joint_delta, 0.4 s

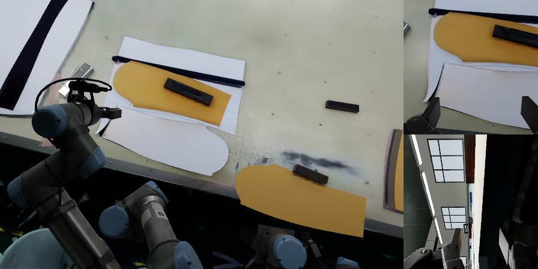R joints -190 -129 -142 -89 148 -91, 70 -460 4, 92 39 -1, -1 0 -100, 46. L joints -44 -53 -112 -85 70 39, 371 392 411, 47 0 -88, 3 -100 1, 88. Camera 84 10 1261, 28 5 -96, 16 -99 0

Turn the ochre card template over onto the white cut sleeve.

R540499482520539501490
